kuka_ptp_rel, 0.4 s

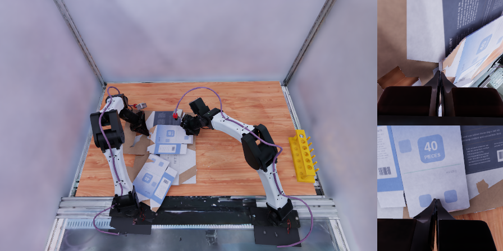R joints 41 130 103 -29 -26 -32, 378 91 43, 10 65 -75, 99 -16 -1, 0. L joints 14 132 100 -68 37 19, 379 303 24, 1 -62 -78, -2 -78 62, 0. Camera -146 34 953, 53 5 -85, 6 -100 -2

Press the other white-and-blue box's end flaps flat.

R: PTP_REL {A1 -0.06, A2 -0.52, A3 -0.64, A4 0.26, A5 -0.05, A6 -0.08}
L: PTP_REL {A1 0.15, A2 0.84, A3 -0.24, A4 0.68, A5 -0.32, A6 0.48}
